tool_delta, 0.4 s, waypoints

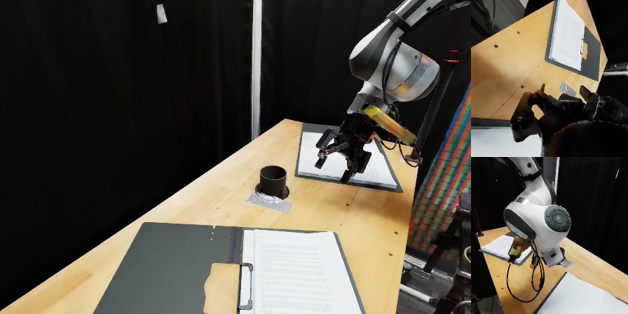R 244 367 541, -49 79 -38, -84 -54 -4, 88. Camera 474, 0 50 87, 100 1 0

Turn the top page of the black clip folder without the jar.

R633531601479509503499
